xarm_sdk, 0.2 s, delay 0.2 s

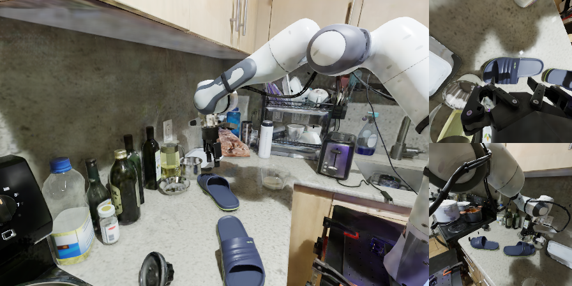R 664 -105 111, -18 7 -98, -80 57 19, 88. Camera 230 589 490, 50 -80 -32, -84 -54 3
arm.set_servo_cartesian([664.4, -104.8, 111.3, 169.2, -2.6, -125.1])
arm.set_gripper_position(850)

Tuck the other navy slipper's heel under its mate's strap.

arm.set_servo_cartesian([669.1, -99.5, 110.5, 168.1, 0.1, -124.1])
